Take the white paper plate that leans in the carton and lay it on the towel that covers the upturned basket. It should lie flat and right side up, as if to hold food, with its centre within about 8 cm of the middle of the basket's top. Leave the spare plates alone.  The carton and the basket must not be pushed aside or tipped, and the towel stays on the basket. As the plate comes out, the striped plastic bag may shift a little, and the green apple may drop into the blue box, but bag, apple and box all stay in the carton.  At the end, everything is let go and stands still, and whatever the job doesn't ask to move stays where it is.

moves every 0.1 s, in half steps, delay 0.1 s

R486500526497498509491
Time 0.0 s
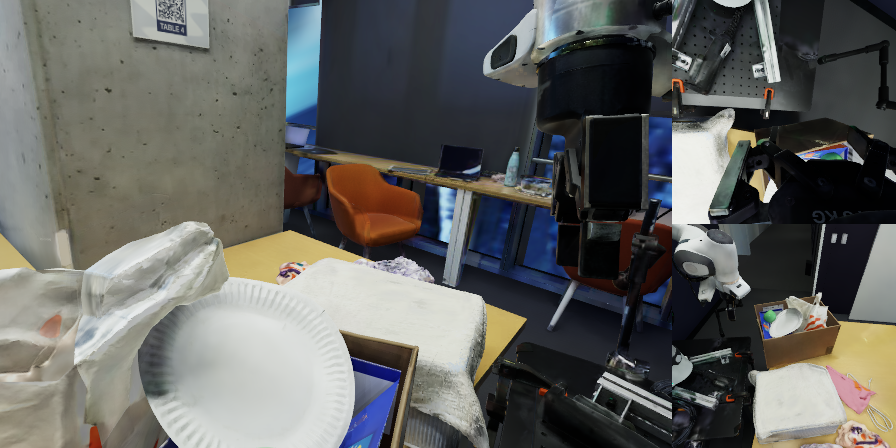C517 R548529319502595469462472412088e655426306

R469500551492498517491
R464500562490498521493
R455502573488496525487
R445500577485496529487
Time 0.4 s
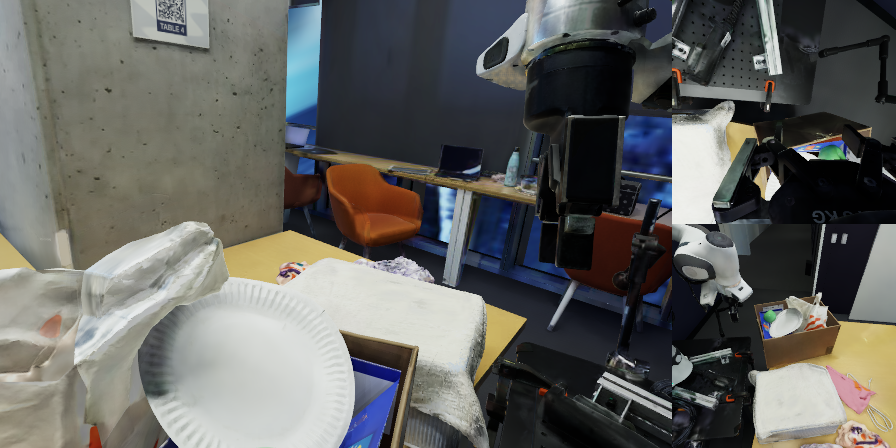C517 R545529326494594466466466412076e654425308

R435498584485496532490
R445496565489496524500
R442498567489496524488
R433498569489494527488
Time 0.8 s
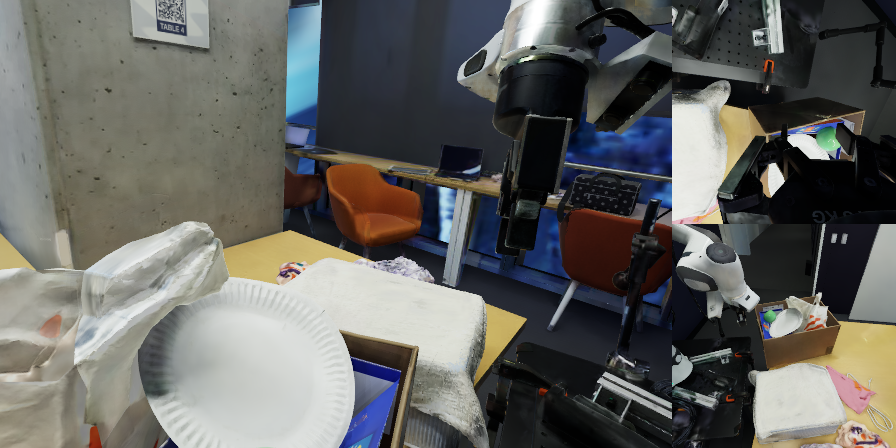C517 R539529336483590460472456415063e649424312

R425496578487494530490
R438498565489496524500
R431500562490496525490
R421502562490494528491
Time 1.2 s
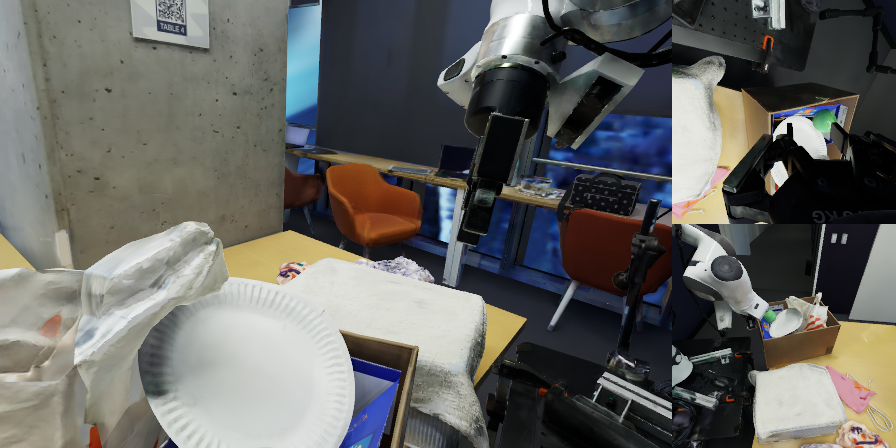C517 R532529345473584453479447418050e641423317

R412500566488494532494
R406506572489494534500
R404512573489494534500
R405516570488492532500
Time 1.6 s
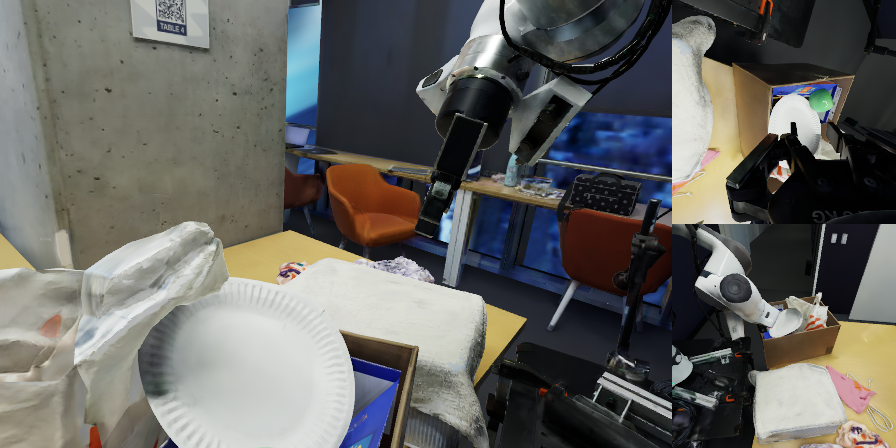C517 R521529353459575448489440421044e630424322

R404518566486490533494
R404520566486490533494
R408522563487490530500
R425518554489492524500
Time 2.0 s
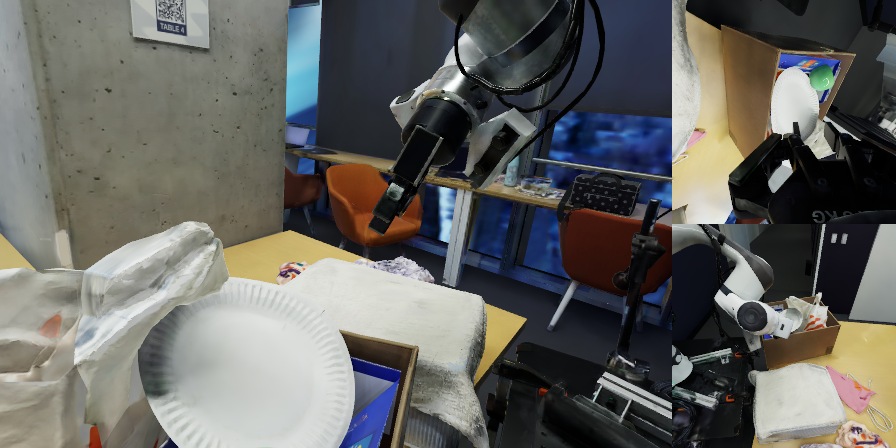C517 R509532361450564442502433426038e616426328

R437516549493492522500
R444510542493494522500
R450504538493494519500
R457502533494494516500
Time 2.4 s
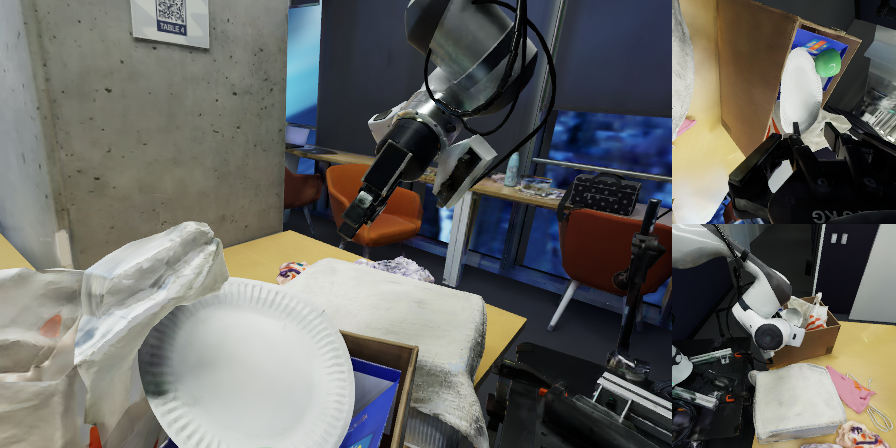C517 R502536366446557438509431428038e604431332

R462500530496494515500
R466498525496496515500
R468498521494496513500
R472496519496496512500
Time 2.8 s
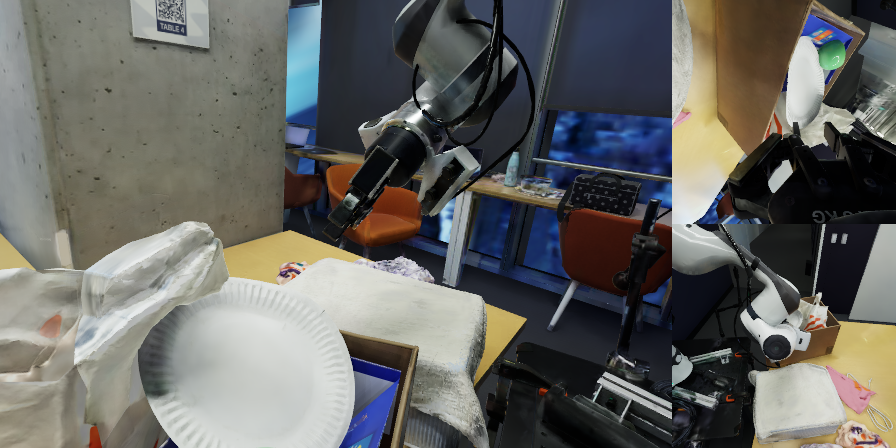C517 R498537369444553437513430430038e599434335

R472496519496496512500
R473496518496496512500
R477494515497498509500
R482492512498498508500
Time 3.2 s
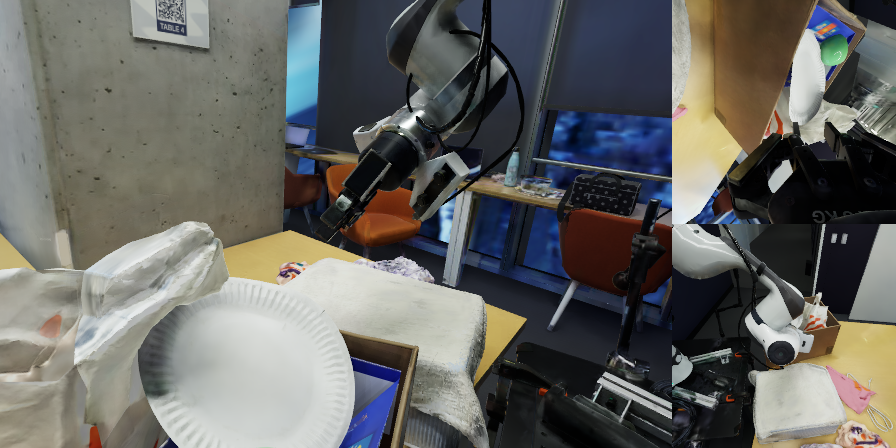C517 R496538370443551436515429431038e597435337

R487490509498498508500
R487488506497498507500
R490488507497498507500
R490488507499498506500
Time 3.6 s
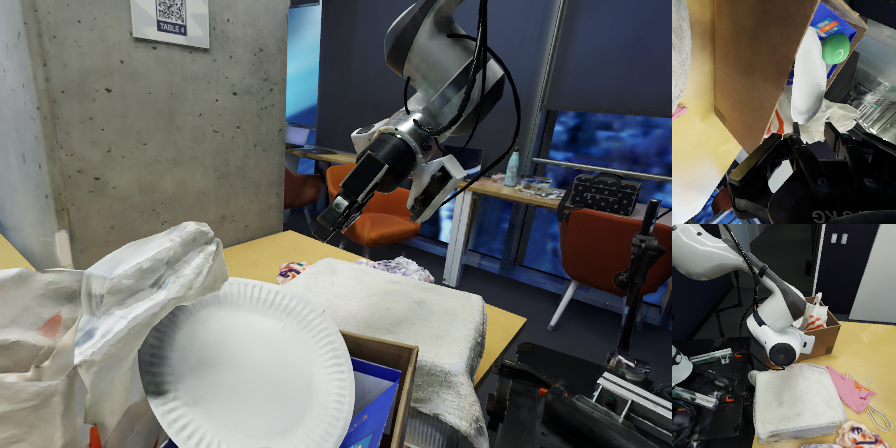C517 R495538371442550435516429431038e596436337

R493492507
R493494504
R497498502
hold
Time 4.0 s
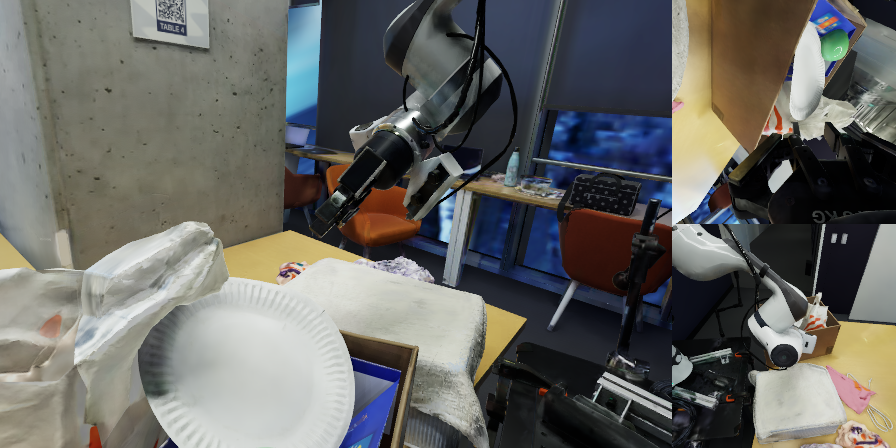C517 R494537372442549435518429431038e595436338

hold
hold
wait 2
R487516492492494503500
R473534482487490506500
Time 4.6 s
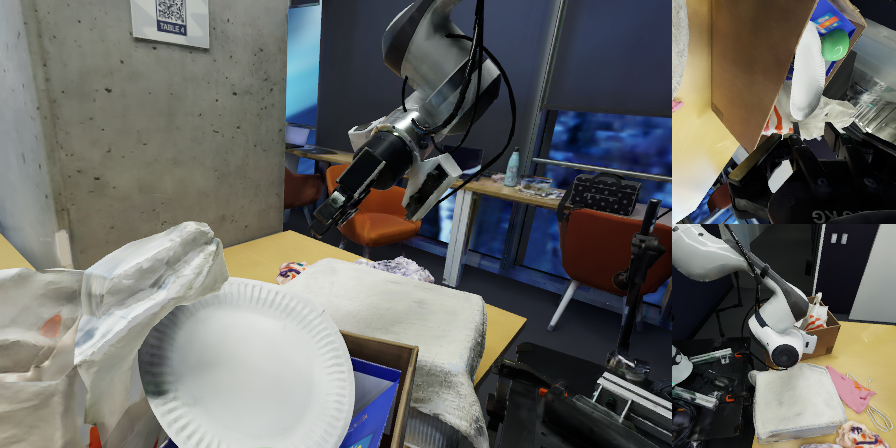C517 R494537371442548434519429432038e594438339

R460552476483486507500
R451568473481486508500
R446570469483486507500
R449564469484488505500
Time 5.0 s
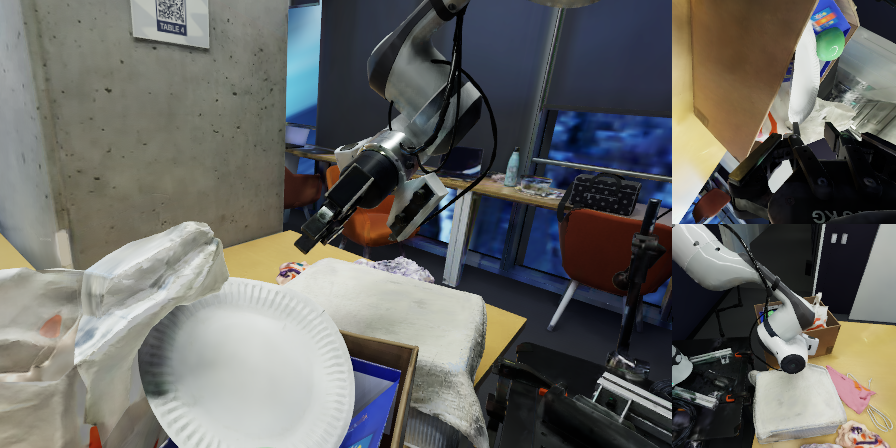C517 R488544366444539426526424441038e587444343

R460544479488490503500
R465530480492492503500
R470520484495494503500
R475514483
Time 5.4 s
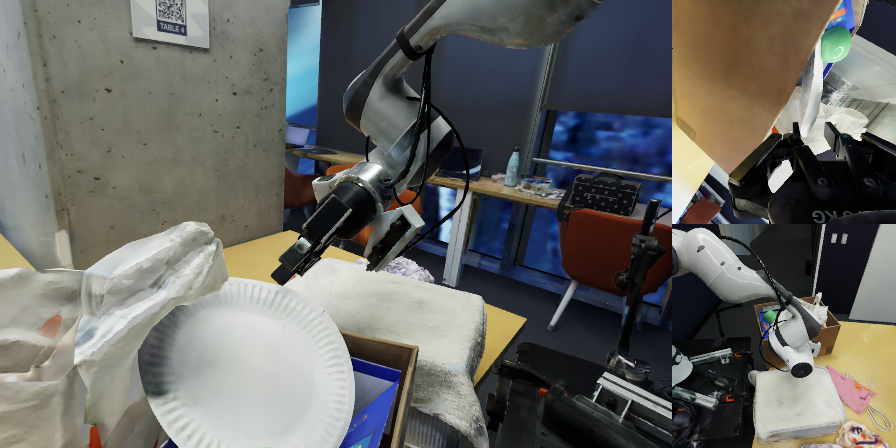C517 R483551362447533422530421446038e581451346

R479512483
R483512485
R486510486
R488510489
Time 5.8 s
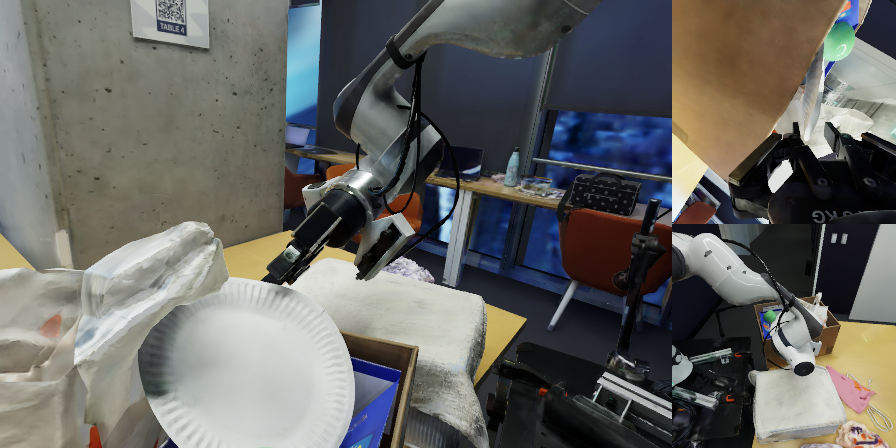C517 R480552359448531421531421448038e579453346

R487510487
R487512487
R487514487
R489514491503502498462
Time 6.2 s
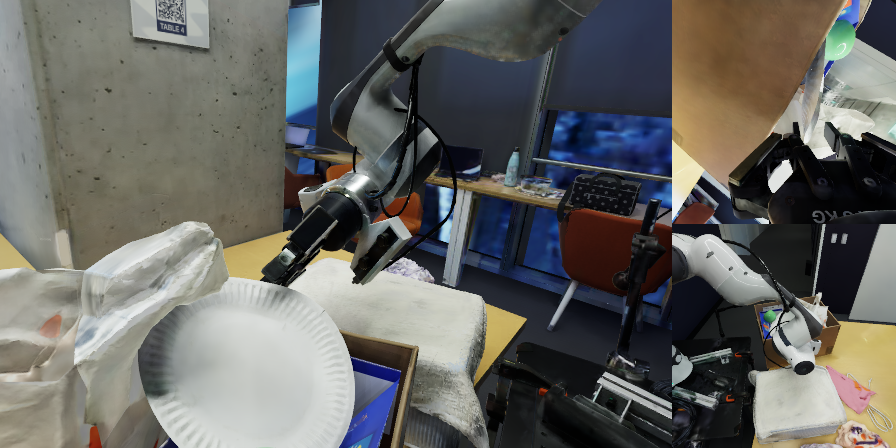C517 R479552357448530420532420449038e578454346

R489514495505502497462
R492512498505502497465
R493512500505502497475
R493510500505502497485
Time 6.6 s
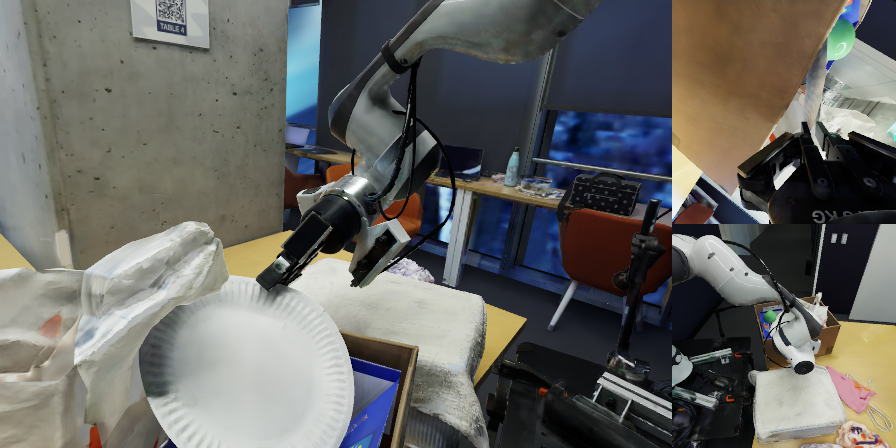C517 R479553357448530420532420449006e578454346

R493510500505502497495
R493508497505502497500
R496506498
R497504499
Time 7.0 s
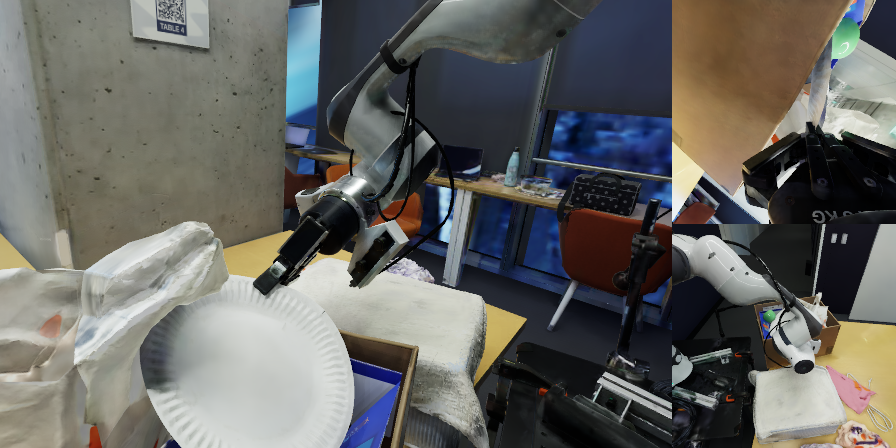C517 R478554356448531421531421448003e578454346

hold
R502498503
R505498504
R504498502
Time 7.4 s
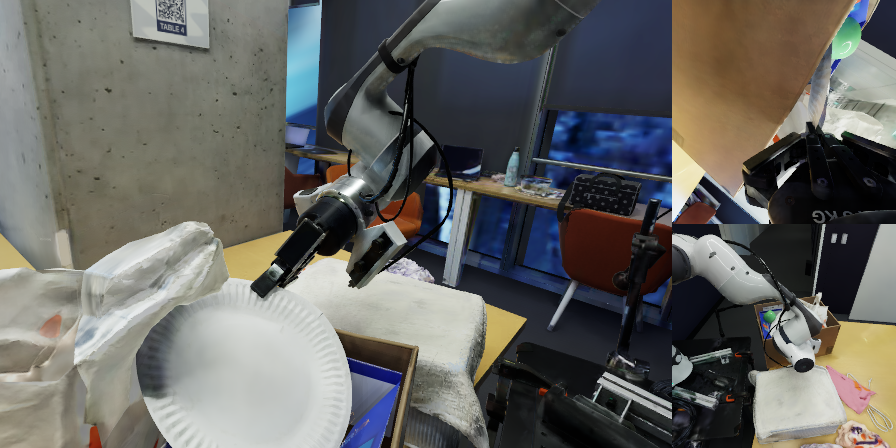C517 R478554357447532421531421447003e578454345

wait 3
R503498498
R503498498
R503498498
R502498496
R502498496
R502498496
R503498498
R503498498
hold
hold
R503488512498500497498
R504480528496500493498
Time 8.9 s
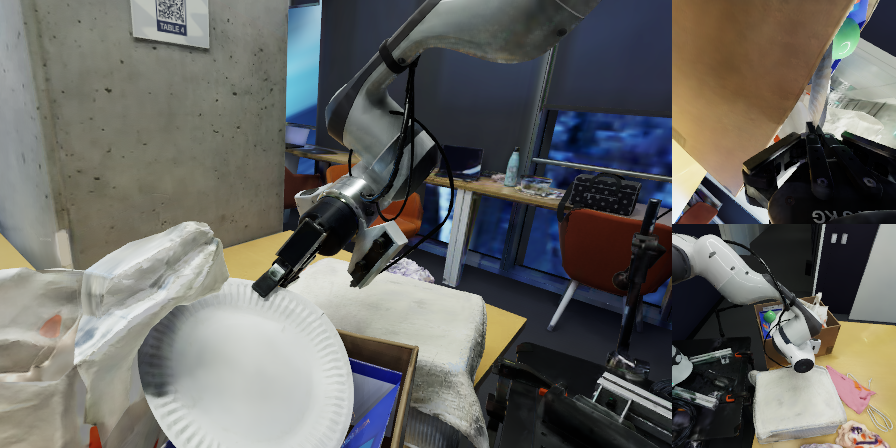C517 R478554357447532421530421447003e578454345

R515472548492498484498
R524468561486496476498
R535472571482496466498
R540480574478496459498
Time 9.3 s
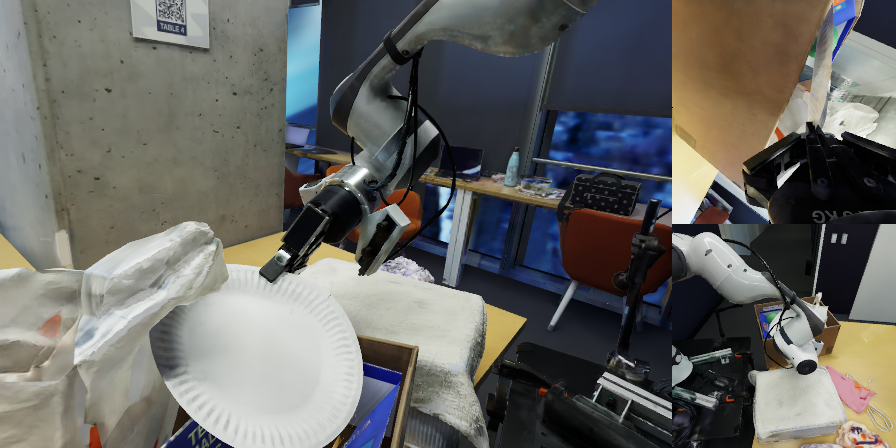C517 R481550363449534421520415451003e579454347

R551494577477498458498
R556506578475498459498
R547514565480498466498
R547520567482502473498
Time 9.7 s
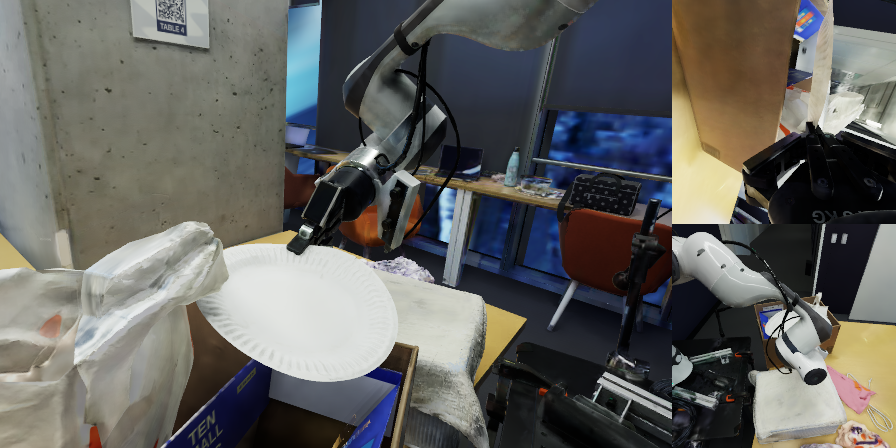C517 R489547374453535419501408460003e581455351

R549524571486504478498
R555524576487508480498
R541518559490504485498
R542516563491504489498
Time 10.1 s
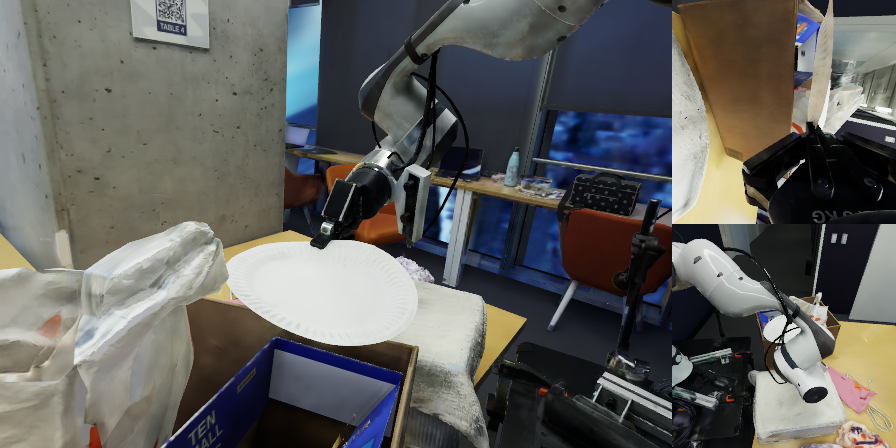C517 R496549384451535420489407465003e583457356

R542516568493504493498
R546518577494506492498
R540518564494504494498
R542518568495504496498
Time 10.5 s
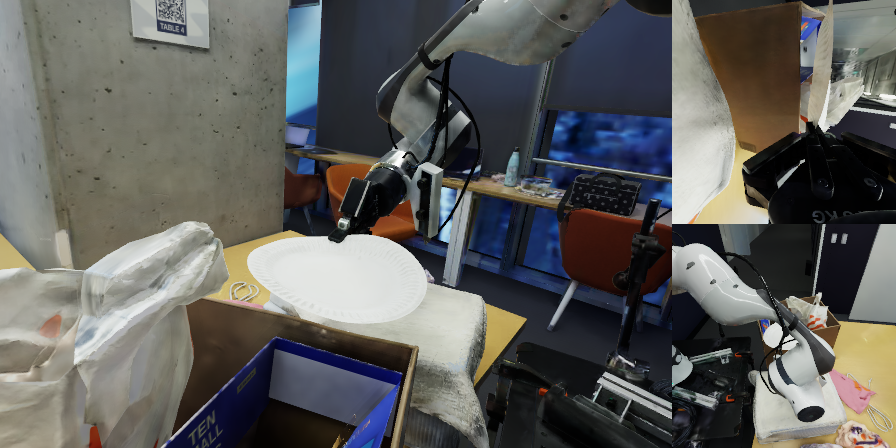C517 R502550393447535423484407468003e585457359

R543518572495506496498
R549520581495508496498
R539518566493504497498
R541520569494506499498
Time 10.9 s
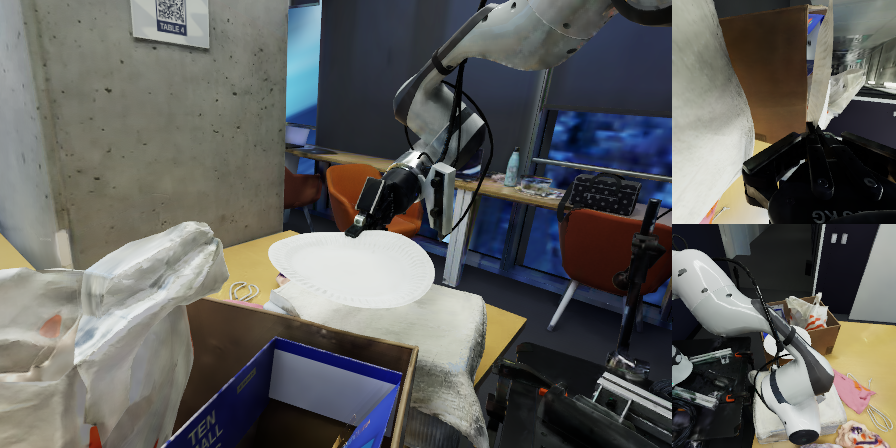C517 R509551403442536427481407470003e588459363

R540522572494506499498
R544526581496508501498
R534522566496506501498
R534526569494506502498
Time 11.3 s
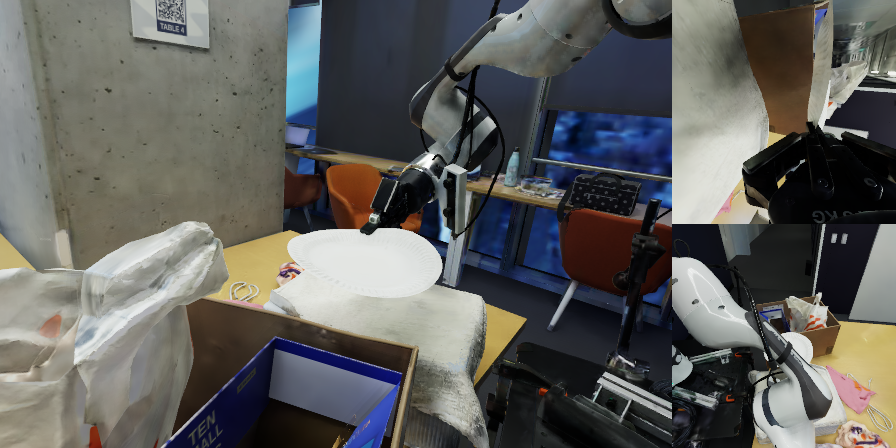C517 R516553413438536431478407471003e591461367

R533532572494508502498
R537538578494510502498
R531534566495508503498
R532538567495506503498
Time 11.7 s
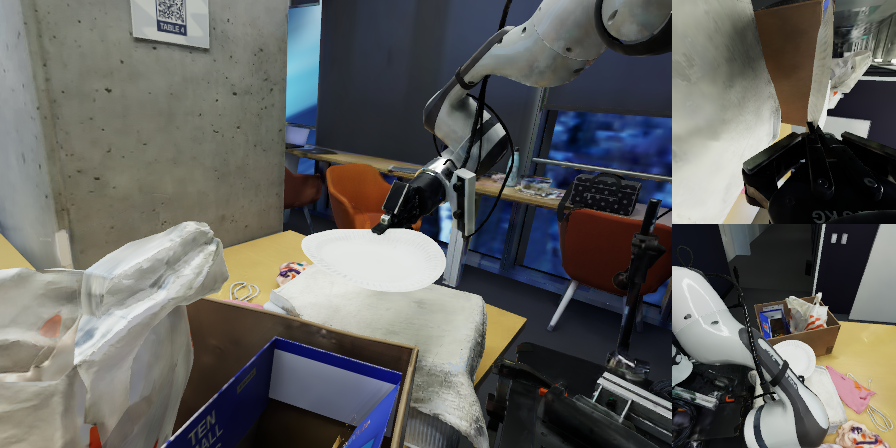C517 R522557422433536435476407473003e593464372

R534544569495506503498
R535550575495508503498
R528544561495504503498
R530552559495504503498
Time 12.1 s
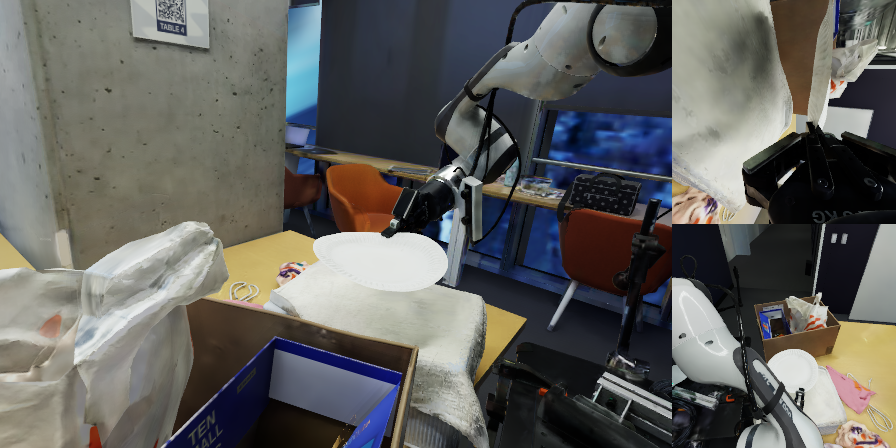C517 R527562431429536440474407474003e596469376

R528558561495504503498
R530564564495504503498
R521552551496502505498
R514556539496500505498
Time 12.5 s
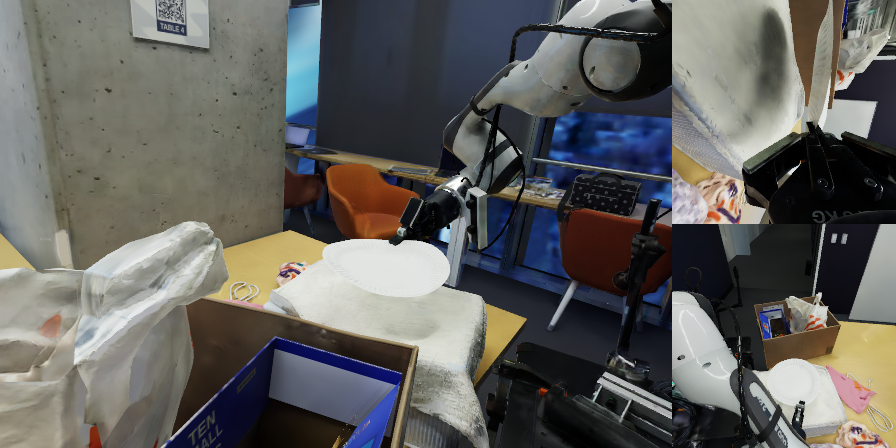C517 R532569439426537443472407476003e598476381

R507554529496496505498
R501554523496496505498
R502550521496496505498
R500544519496496505498
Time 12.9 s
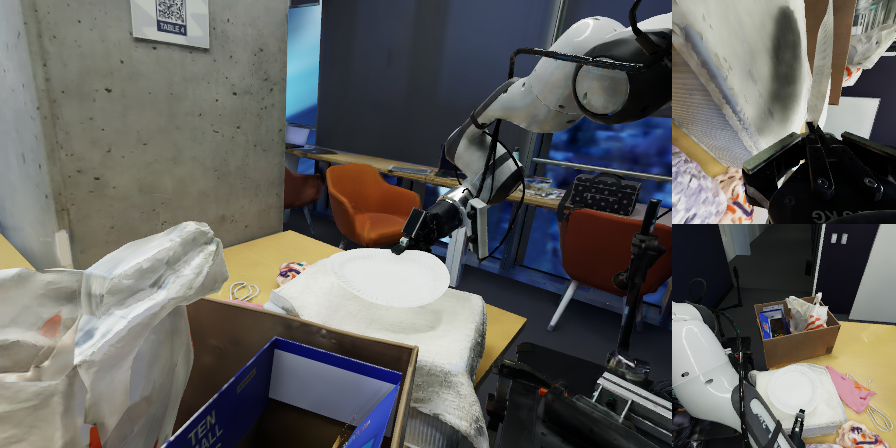C517 R534575442426537444472407476003e599482384

R501538516496496505498
R500532514496496505498
R499530513496496505498
R498528511494496506498
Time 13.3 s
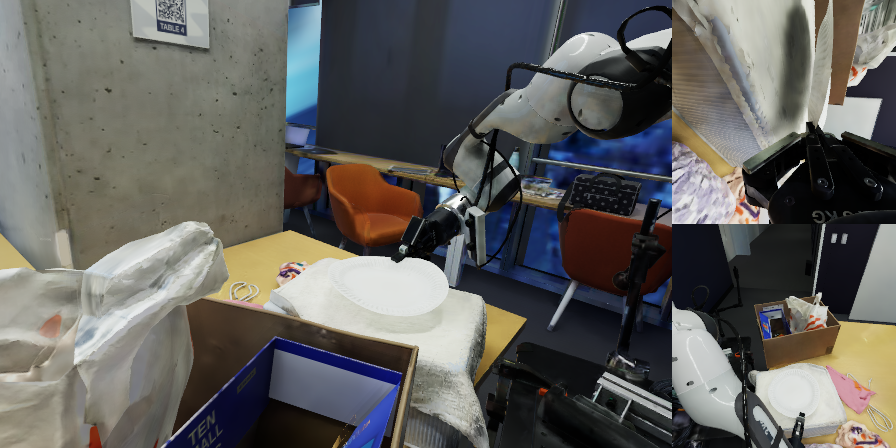C517 R534579443426537443472407476003e600486385

R498530508494498506498
R498528508494498506498
R500524507496498505498
R500516507497498507498
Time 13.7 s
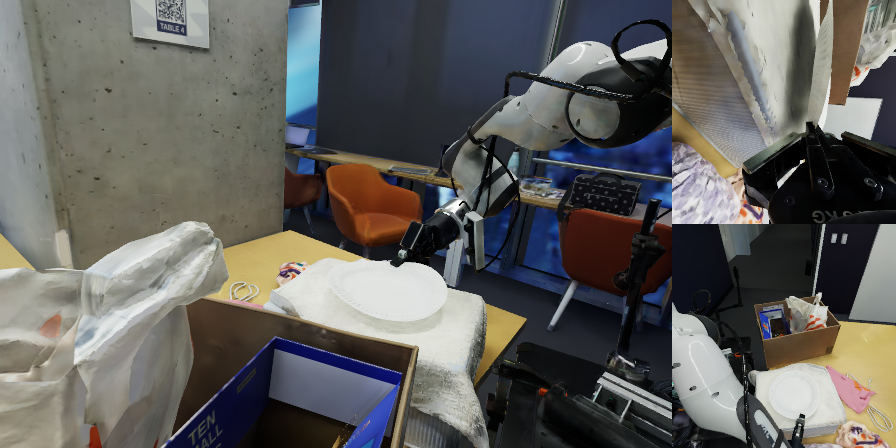C517 R534582443426537443472407476003e600488386

R498512508497498507498
R498510508497498507498
R498510508497498507498
R499510506497498507498
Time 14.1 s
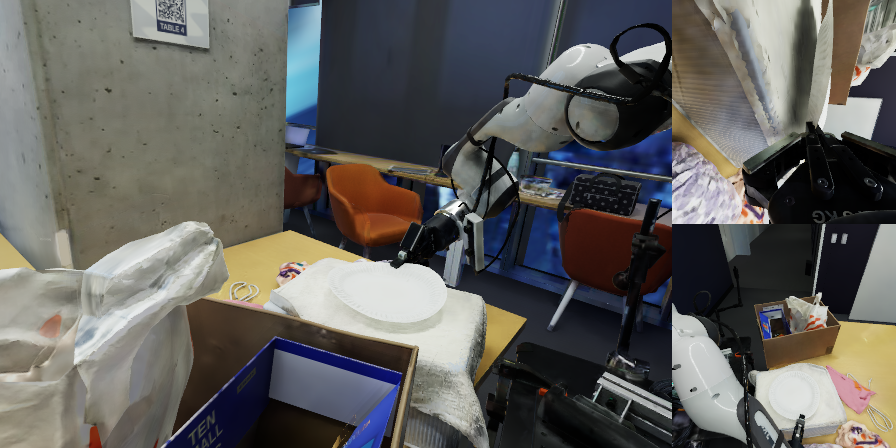C517 R534582444426537443472407476003e600490386

R499510506496498505498
R499504506
R498498504
R495494503
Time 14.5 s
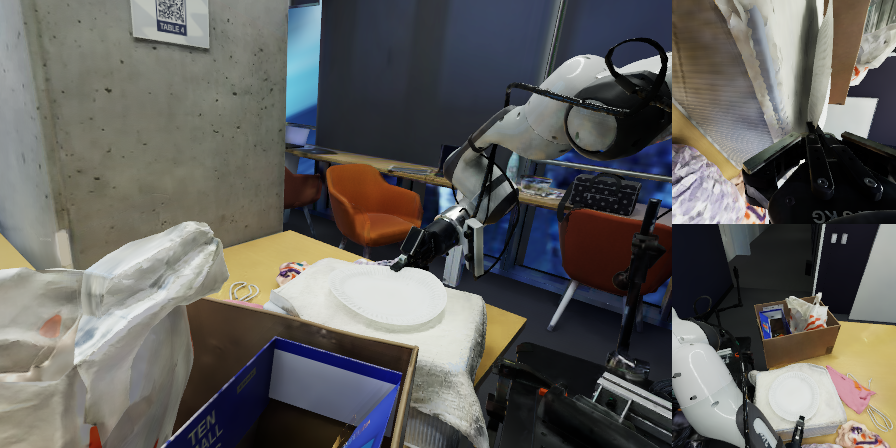C517 R535585444426534442475406478003e602493387

R496492501
R497494499
hold
hold
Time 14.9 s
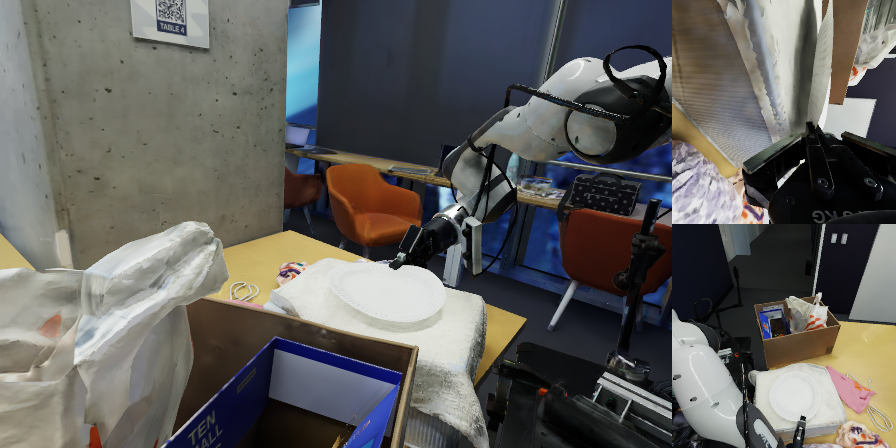C517 R534584445426534442475406478003e602494388

R502500496
R502500496
R502500496
R502500496502500499514
R502500496502500499513
R502500496502500499510
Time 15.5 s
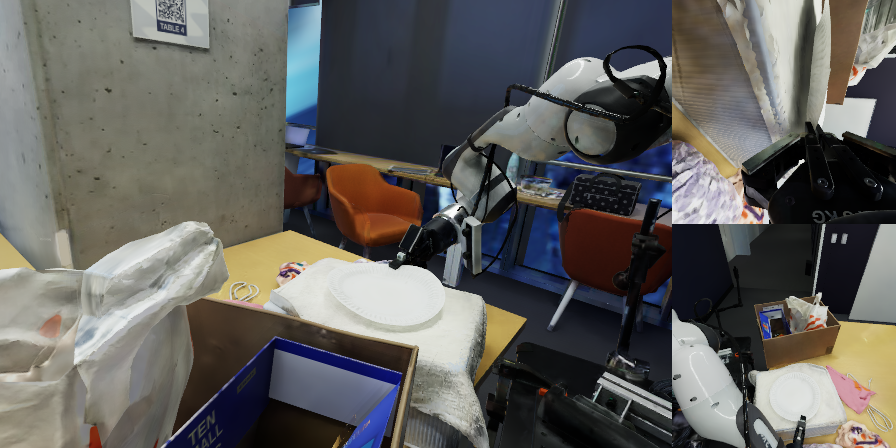C517 R534584445426534442475406478014e602494388

R502500496
R502500496
hold
hold
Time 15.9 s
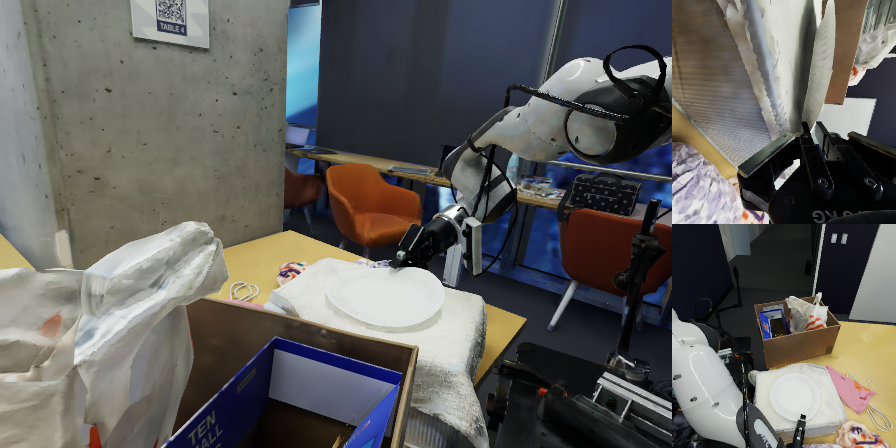C517 R534584444426534442475406478015e602493388

hold
hold
hold
hold
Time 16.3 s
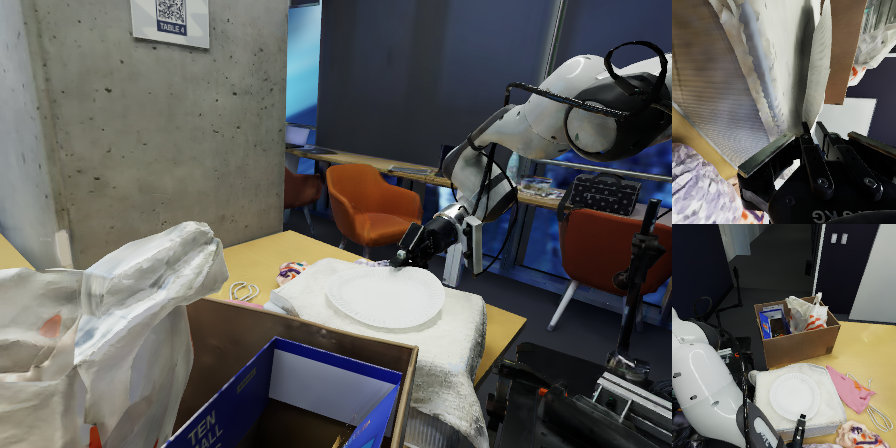C517 R534583444426534442474406478015e602492387

R501506502
R513500513
R528494525
R541480537500500500513
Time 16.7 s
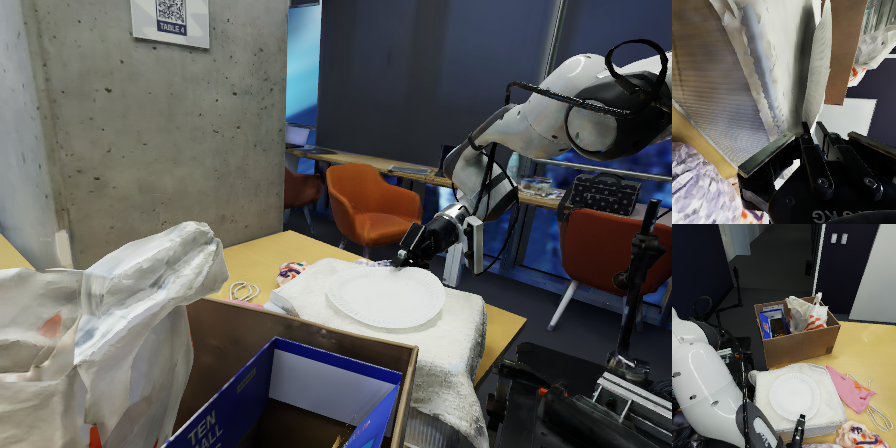C517 R535583445426535442474406477015e602492388

R553466547498498501513
R556438549498498501538
R558416548497496502528
R548392540494496502540
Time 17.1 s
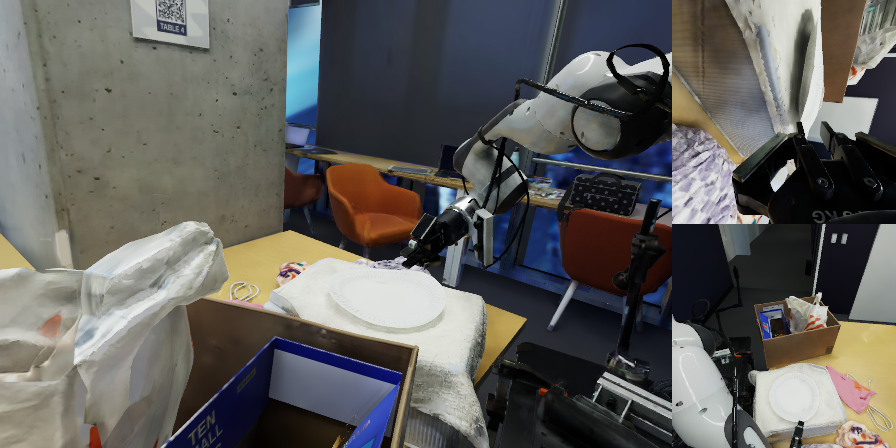C517 R543578451425536444474407475037e606490389

R539376534493496500540
R523406521494498499540
R511444509493498497533
R504476499493498497524
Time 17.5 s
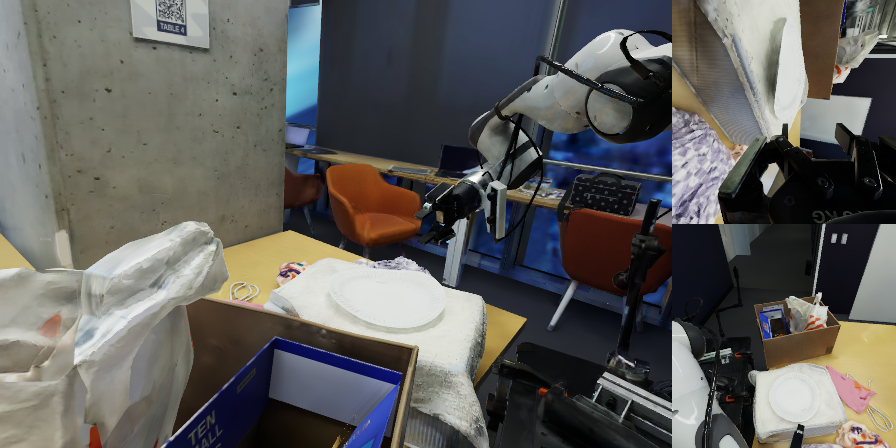C517 R548563456425536444475407474073e610486389

R501496494492496498515
R502502492490496499506
R500500493490498499500
R501502497493498500500
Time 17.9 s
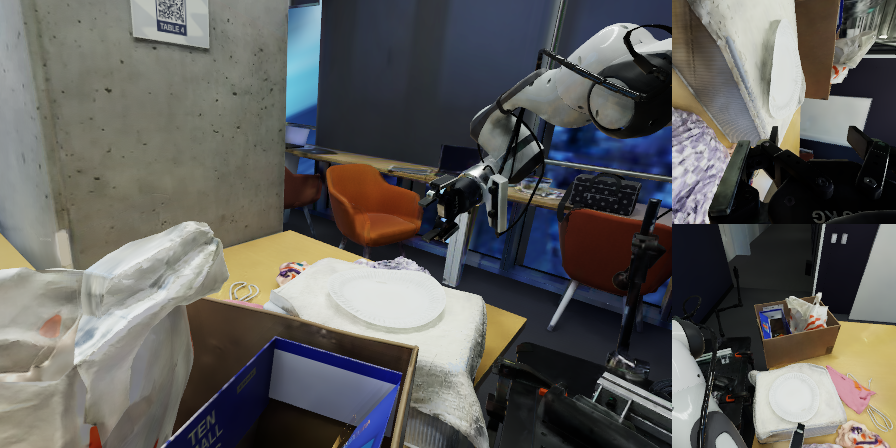C517 R548562455426535443474406476089e610485389

hold
R501500504
R500498507
R500498507
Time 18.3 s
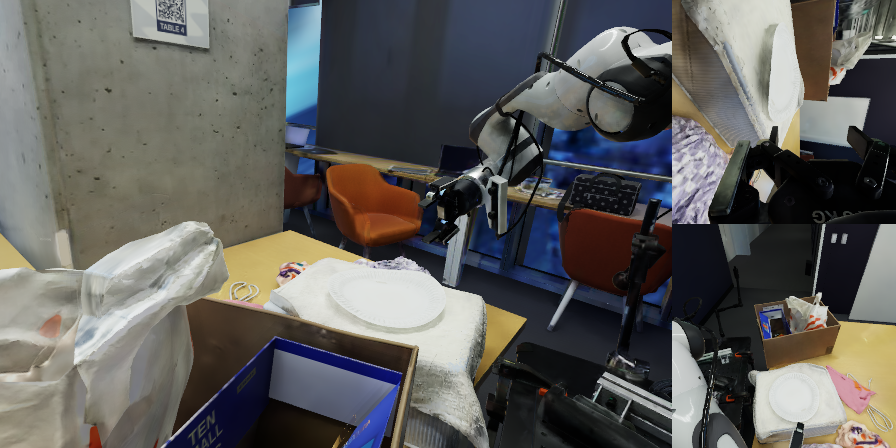C517 R548562455426534442474406478089e610486389

R501498504
hold
hold
hold
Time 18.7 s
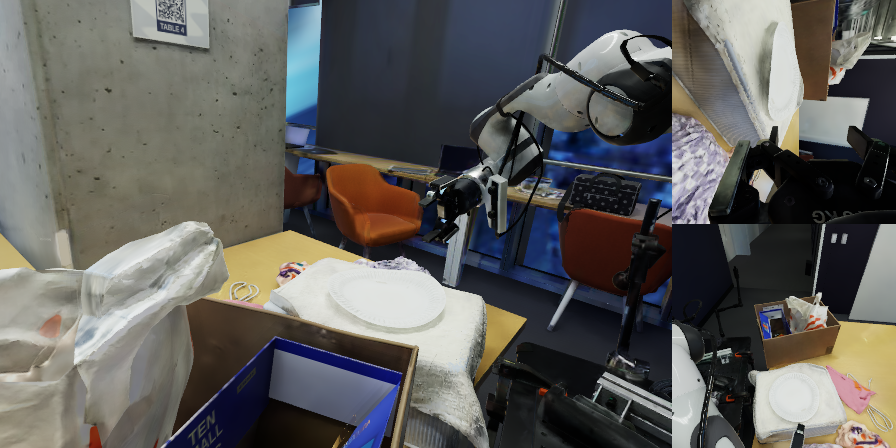C517 R548562455426534442475406477089e611487390

hold
hold
hold
hold
